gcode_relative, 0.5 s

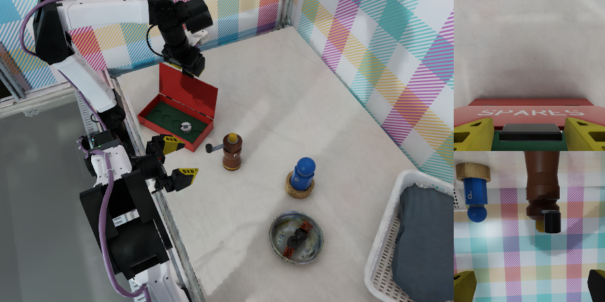R 147 39 153, 95 4 -31, -4 100 1, 79. L 258 315 169, 22 15 -96, 55 -83 0, 49. Camera 46 -413 865, 23 50 -83, 91 -42 0

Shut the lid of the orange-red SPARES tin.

T1 G91 G1 X0.0 Y0.0 Z0.0 A0.0 B0.0 C0.0 S79.2
T2 G91 G1 X-32.7 Y-20.6 Z6.1 A-2.0 B2.0 C0.3 S35.9
